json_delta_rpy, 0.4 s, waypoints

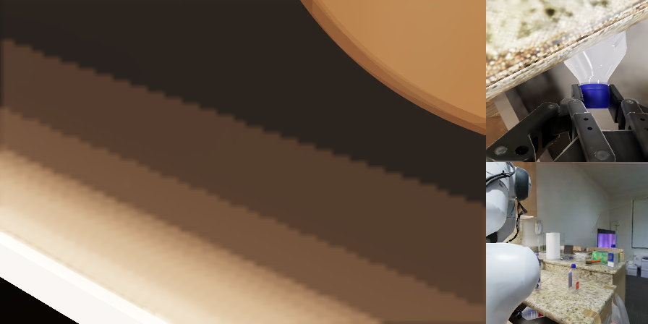R 294 323 -69, 39 -28 -88, -48 -87 7, 30. Camera -23 871 741, 40 -67 -63, -86 -51 0

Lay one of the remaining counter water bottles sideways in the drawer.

{"arm": {"position": {"x": 0.2, "y": 3.4, "z": -11.4}, "rotation": {"roll": 1.3, "pitch": -1.1, "yaw": 3.0}, "grip": 0.00}}
